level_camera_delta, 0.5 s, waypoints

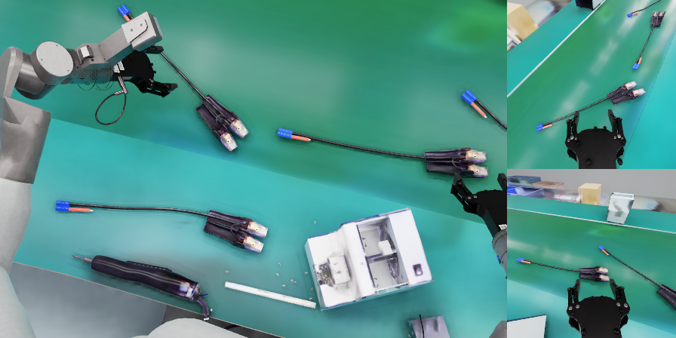R 398 947 273, -2 57 82, 100 0 3, 70. L -171 965 501, 61 71 35, 36 14 -92, 70. Camera 1061, 0 95 30, 100 0 0

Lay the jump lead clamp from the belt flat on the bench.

L530510480499540517500
